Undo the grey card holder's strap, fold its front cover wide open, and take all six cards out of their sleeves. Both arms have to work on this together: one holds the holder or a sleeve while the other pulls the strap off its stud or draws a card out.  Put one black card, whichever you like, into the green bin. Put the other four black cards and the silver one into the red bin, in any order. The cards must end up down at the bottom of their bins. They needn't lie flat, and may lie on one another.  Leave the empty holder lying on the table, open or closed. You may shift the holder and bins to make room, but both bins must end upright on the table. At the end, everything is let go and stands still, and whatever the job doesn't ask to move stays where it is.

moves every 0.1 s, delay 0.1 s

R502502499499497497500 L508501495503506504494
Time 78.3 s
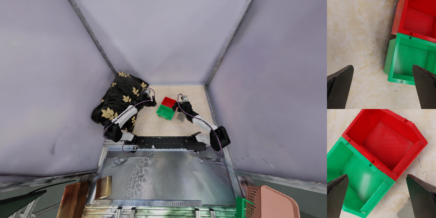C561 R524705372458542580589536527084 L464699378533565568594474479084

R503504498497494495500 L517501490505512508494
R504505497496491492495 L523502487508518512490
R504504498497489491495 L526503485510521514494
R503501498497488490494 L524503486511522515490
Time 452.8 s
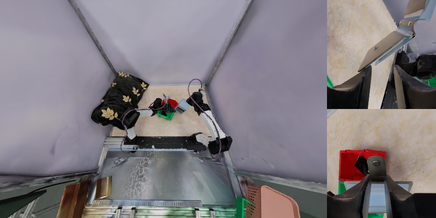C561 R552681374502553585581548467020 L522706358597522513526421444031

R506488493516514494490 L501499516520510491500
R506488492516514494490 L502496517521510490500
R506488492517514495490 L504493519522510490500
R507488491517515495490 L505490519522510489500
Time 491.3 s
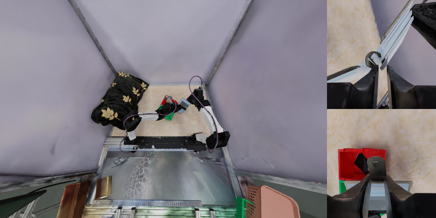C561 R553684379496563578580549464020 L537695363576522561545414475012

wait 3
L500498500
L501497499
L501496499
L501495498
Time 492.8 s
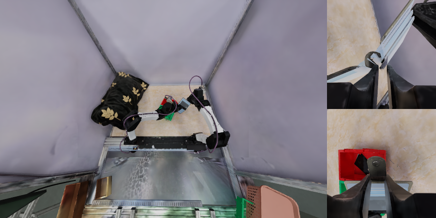C561 R553683379496562578580549464020 L538694363576523561545414476012

L500495499
L500495499
L500496499
L500495499
L500495499
L500496499
L499496499
L499496499
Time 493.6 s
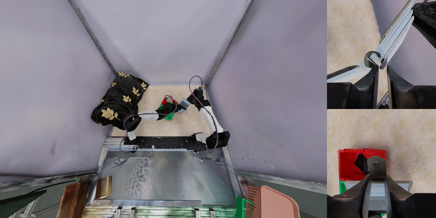C561 R553683379496562578580549464020 L538694363576523561546414476012

L499496499
hold
hold
hold
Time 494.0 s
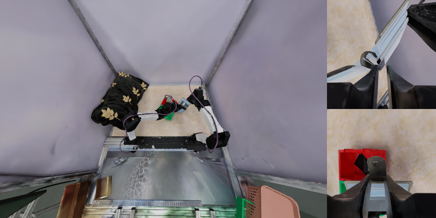C561 R553683380496562578580549464020 L538693363576522561545414475012

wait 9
L499502499
L499502498
L499502498500500500495
L498502497500500500495
L498502498500499500495
L498500498
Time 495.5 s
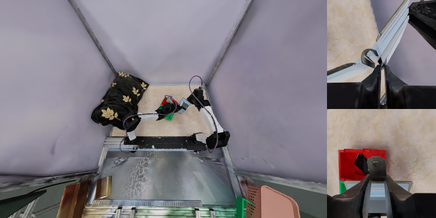C561 R553683380496562578580549464020 L538693362576523561545414475004

hold
hold
L499502501
L499502501
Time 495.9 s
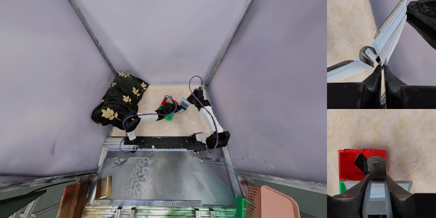C561 R553683380496562578580549464020 L538693362576522561545414476003

L499502501
L499502501
L499502501
hold
hold
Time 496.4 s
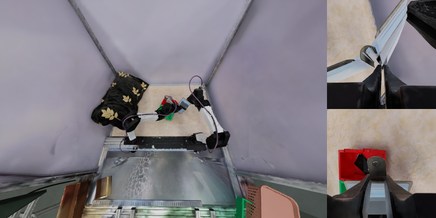C561 R553683380496562578580549464020 L537693362576522561545414475003

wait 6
L498501499502501499500
L498501496503502499500
L497500494505503498500
L498499493506504498500
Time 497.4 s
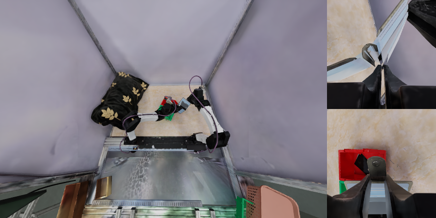C561 R553683380496562578580549464020 L537694361576520562543414474003

L498498492507505498500
L498496491507505498500
L498496489507506498500
L497495486507506498500
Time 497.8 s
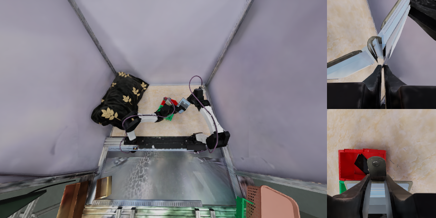C561 R553683380496562578580549464020 L535695360577516561542414470003

L497495484507506497500
L496496482506506497500
L496496482506506497500
L496495484505505497500
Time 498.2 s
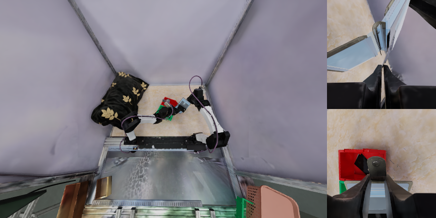C561 R553683380496562578580549464020 L532697356579514560541416466002

L497493486505505497500
L499492487504504497500
L500491488504504496500
L500491488504504496500
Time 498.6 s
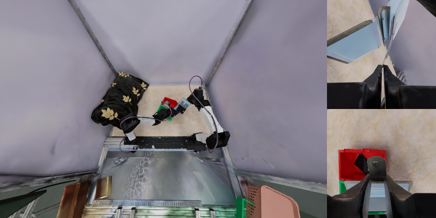C561 R553683380496562578580549464020 L530699353579513559541416464002

L499492488503504496500
L499492490503504497500
L501490492503503497500
L503489494503503497500
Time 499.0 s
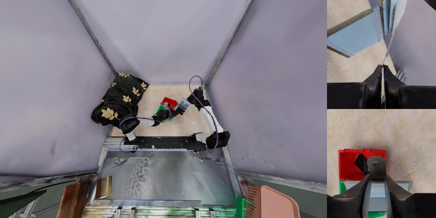C561 R553683380496562578580549464020 L529699351580512559540416463002

L504490495503503497500
L504491495502503498500
L503492496502503498500
L503493496502503498500
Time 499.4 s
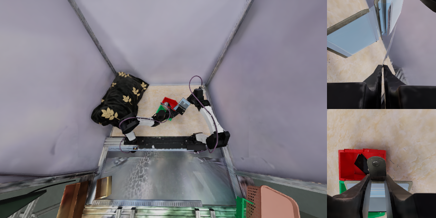C561 R553683380496562578580549464020 L529698351580511559539416462002

L503494497502502498500
L503496497
L502498497
L501500498
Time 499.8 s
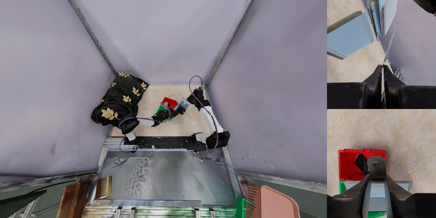C561 R553683380496562578580549464020 L530697350581508558537416460002

hold
hold
hold
hold
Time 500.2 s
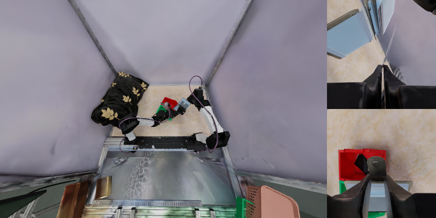C561 R553683380496562578580549464020 L530696350582508557537416460002

L485497501500502504500
L471493501500504507500
L458491500501505510500
L466495502500503509500
L466505500499504512500
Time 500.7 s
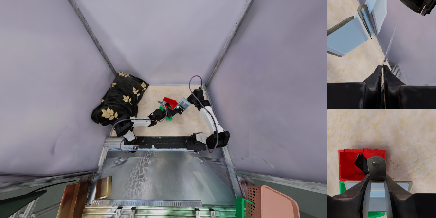C561 R553683380496562578580549464020 L521687350583506555536418455002

L466516497497506516500
L456520497497507519500
L464515499497505515500
L465514499497507516500
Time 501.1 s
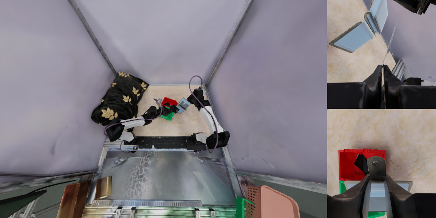C561 R553683380496562578580549464020 L510684350584511552541423451002

L465520502496509520500
L468522504496507520500
L472516513498509520500
L480512517499512520500
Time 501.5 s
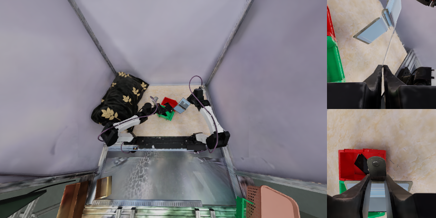C561 R553683380496562578580549464020 L500687352584523549549429449002

L488518529499513523500
L494527537498513524500
L499534528497512522500
L500536527496512522500
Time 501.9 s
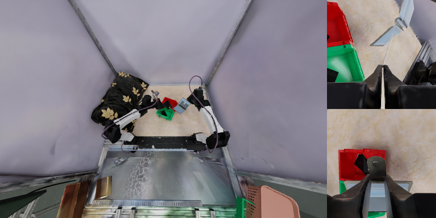C561 R553683380496562578580549464020 L499688364583536541555440441002

L499533529497512521500
L500525531498510519500
L499527534498510520500
L498531532498510521500
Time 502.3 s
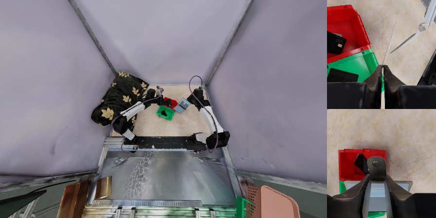C561 R553683380496562578580549464020 L501693374580549535558451435002

L498529530497510520500
L496533531497510520500
L494535531496509521500
L493533527496508519500
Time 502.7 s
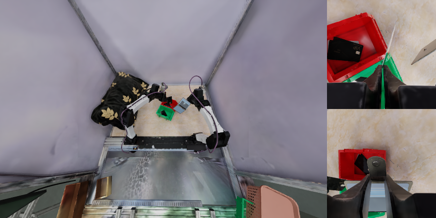C561 R553683380496562578580549464020 L504697387575560529558463427002

L491541523496506519500
L488549518495505518500
L487556512495503515500
L488557508495502512500
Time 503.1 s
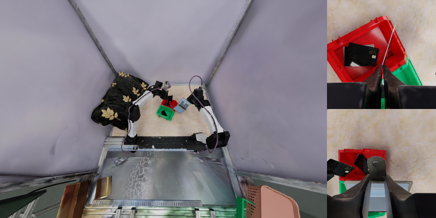C561 R553683380496562578580549464020 L505705394569568525556471423002

L487552502495500509500
L489545501495499506500
L491541502496498504500
L492537504497498503500
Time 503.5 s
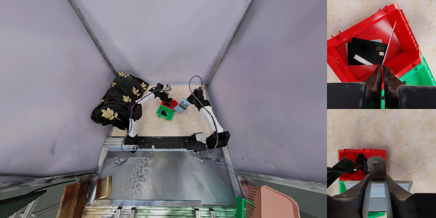C561 R553683380496562578580549464020 L504715394566572522556473422002

L492534504497498503500
L492530504497498503500
L492528504497498503500
L492528503496498503500
